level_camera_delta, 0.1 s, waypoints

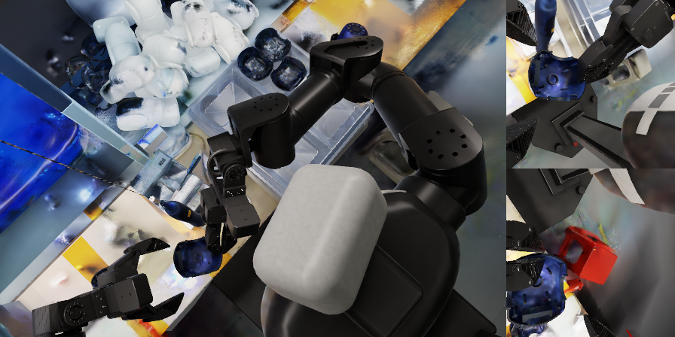R -71 830 -27, -10 74 -67, -93 -30 -19, 6. L -154 797 -63, 57 79 22, 31 4 -95, 92. Camera 1112, 0 98 18, 100 0 0

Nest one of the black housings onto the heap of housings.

R492498490510493507494 L506506504496504503499
